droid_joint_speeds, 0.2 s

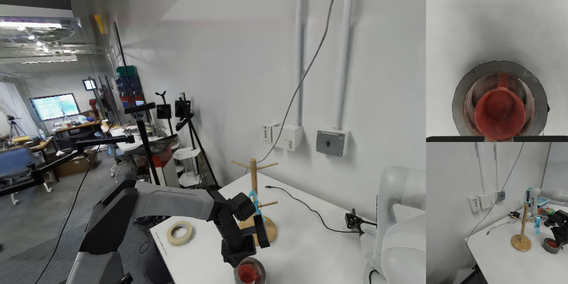R joints -9 125 93 -44 8 30, 430 -71 82, 23 -19 -96, -64 -77 0, 0. Camera 213 -386 641, 51 79 -33, 81 -58 -13

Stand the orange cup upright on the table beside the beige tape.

[-0.01, 0.01, 0.01, 0.00, 0.00, -0.01, 1.00]
